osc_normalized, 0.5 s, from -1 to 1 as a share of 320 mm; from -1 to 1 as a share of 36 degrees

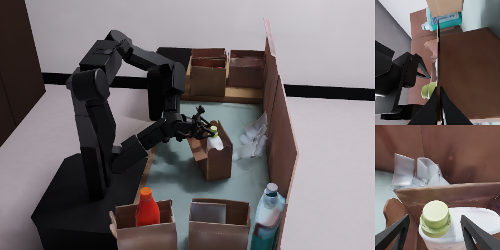R 492 -58 145, 89 24 -37, 26 -97 0, 71. L 398 -46 91, 70 -71 9, 21 8 -97, 2. Camera 542 -1551 1193, -9 82 -56, 99 10 0

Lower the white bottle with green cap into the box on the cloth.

[0.000, -0.001, -0.001, 0.000, 0.000, 0.000, -0.44, 0.000, 0.000, 0.000, 0.000, 0.000, 0.000, 1.00]
